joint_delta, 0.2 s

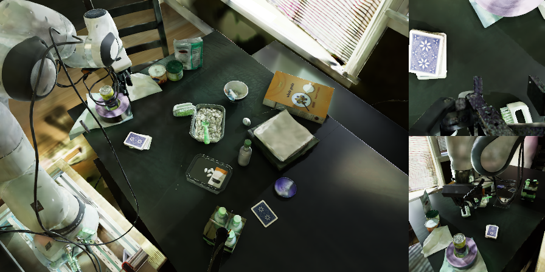R joints -3 10 30 -132 -14 140 97, 473 231 209, 4 -6 -100, 85 52 0, 48. Camera 82 -510 1086, 40 34 -85, 64 -76 0

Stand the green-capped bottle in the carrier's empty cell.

R472477488487528489448501
